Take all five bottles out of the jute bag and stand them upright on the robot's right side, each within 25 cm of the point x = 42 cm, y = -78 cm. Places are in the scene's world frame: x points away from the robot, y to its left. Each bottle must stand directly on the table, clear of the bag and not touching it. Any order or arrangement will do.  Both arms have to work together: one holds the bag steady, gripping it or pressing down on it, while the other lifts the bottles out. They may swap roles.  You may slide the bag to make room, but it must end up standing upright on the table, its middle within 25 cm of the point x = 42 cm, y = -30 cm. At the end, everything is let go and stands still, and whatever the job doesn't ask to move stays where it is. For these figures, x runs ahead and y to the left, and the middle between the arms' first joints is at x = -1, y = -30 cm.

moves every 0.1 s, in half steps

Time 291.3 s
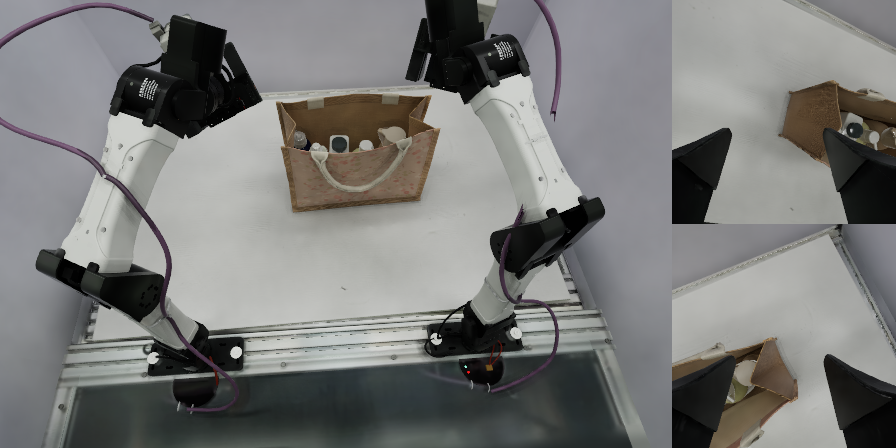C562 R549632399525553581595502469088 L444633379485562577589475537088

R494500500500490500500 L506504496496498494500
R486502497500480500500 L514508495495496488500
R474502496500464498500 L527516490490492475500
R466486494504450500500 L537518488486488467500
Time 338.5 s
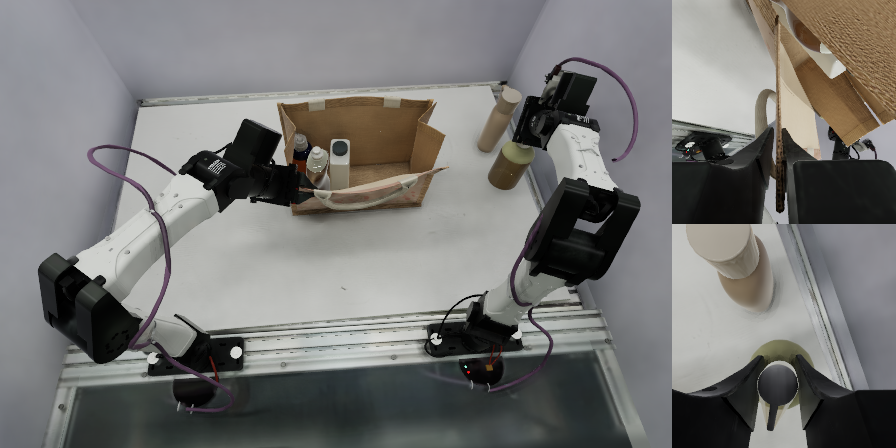C562 R609681402519567572597501474033 L483669355539581543516448584006

R505530508518500495490
R507510513518500495490
R504512502512500497490
R502518496506500498490
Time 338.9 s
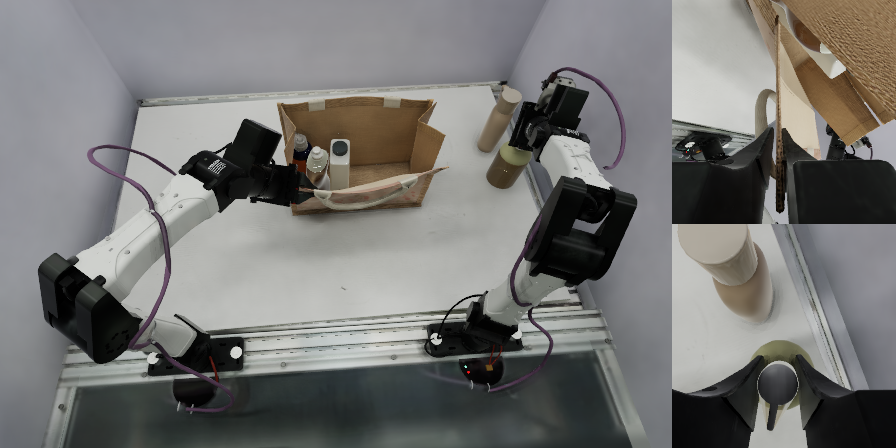C562 R610684405520560577597500474033 L483669355539581543516448584006

R501518490502500500518
R499518486498500502518
R497518484498500502518
R496528476492500503500
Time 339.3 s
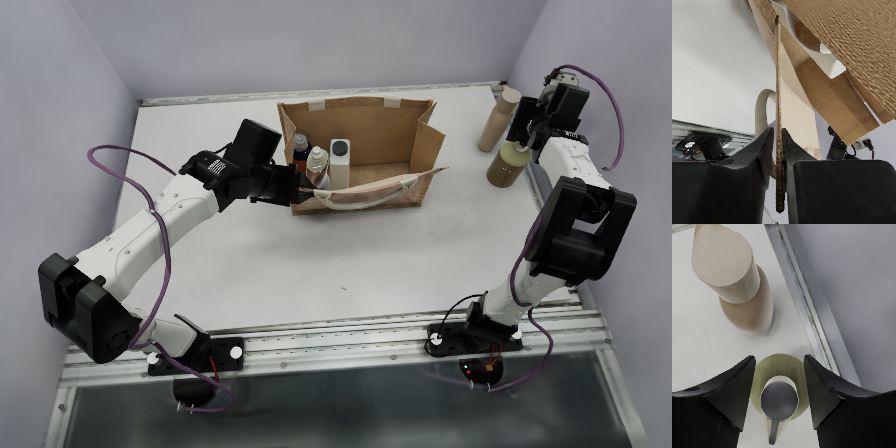C562 R610680408521554582597500475050 L483669355539581543516448584006

R492538467486502505500
R492546463482502507500
R493550461482502507500
R492548465482502507500
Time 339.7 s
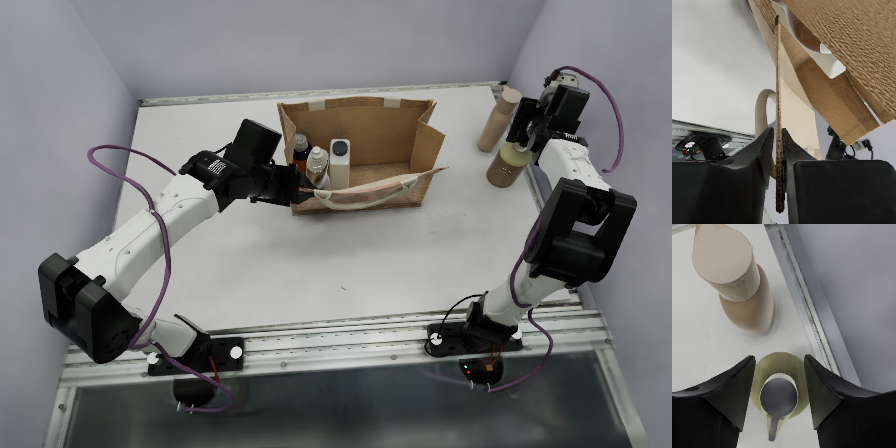C562 R610682406521555581597500475050 L483669355539581543516448584006

R494538474484500505500
R495520484490500503500
R498508494
hold
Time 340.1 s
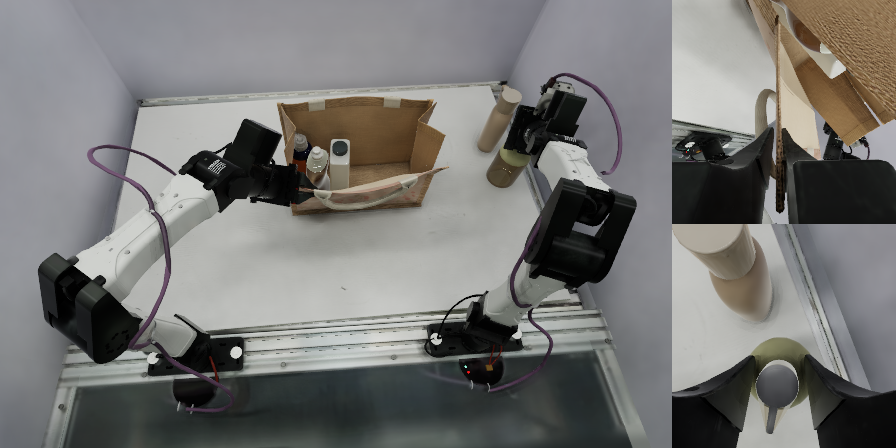C562 R609685404520559578597500474050 L483669355539581543516448584006

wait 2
R500486498
R498470496
R490438493
R484406493502498500500
R451368507510492499500
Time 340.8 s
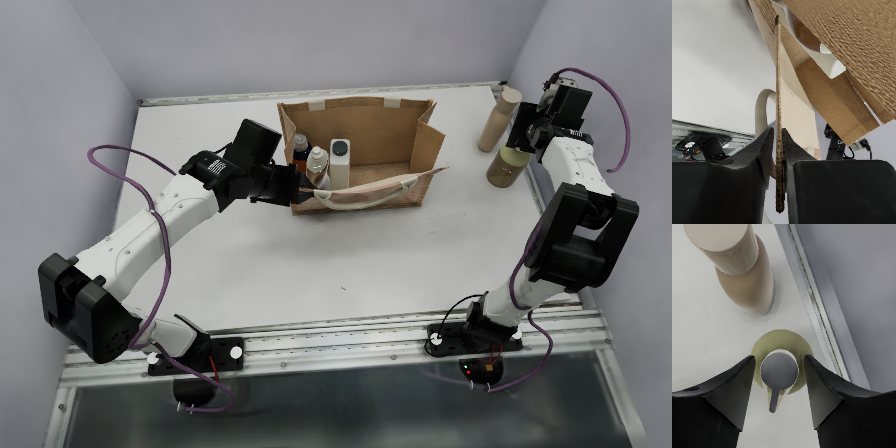C562 R609679402520562576597501475050 L483669355539581543516448584006

R417348517516484497500
R386346521518478497500
R366354521518474499500
R361372513514472501500
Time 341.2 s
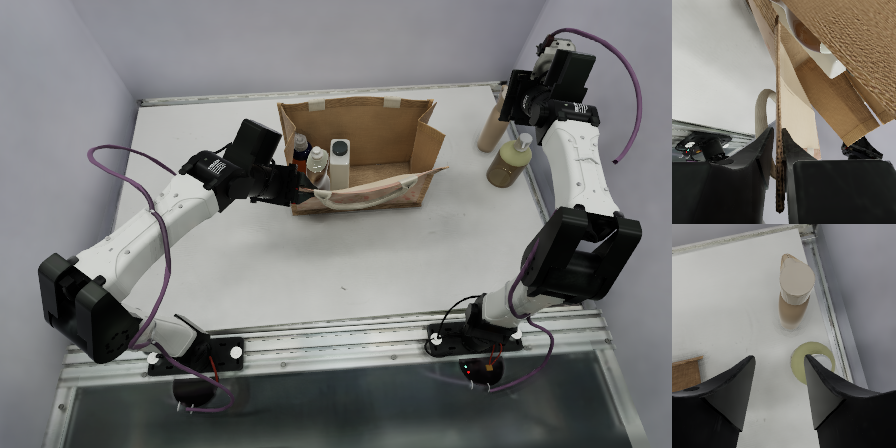C562 R593657405510554584599500488050 L483669355539581543516448584006

R359384507512470501500
R346406496510462501500
R332424489510454503500
R323450476506446502500
